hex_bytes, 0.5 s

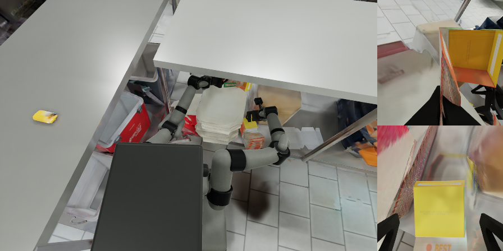R 403 1110 653, -15 90 42, 98 10 16, 89. L 207 891 785, 82 41 40, 56 -39 -74, 1. Camera 1449, -2 88 47, 100 2 0

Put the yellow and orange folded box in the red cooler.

7F97F281780780180900F7F97E97EB8027F7812FFF
